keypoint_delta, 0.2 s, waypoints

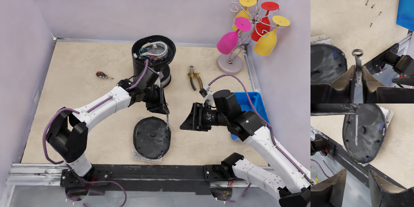R 156 763 304, -69 66 30, 72 67 20, 36. L 84 801 387, 63 76 16, 77 -63 -7, 9. Camera 956, 4 88 46, 100 -5 0

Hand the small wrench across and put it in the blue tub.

R457523526499485520504494518 L505480499506491499522482499
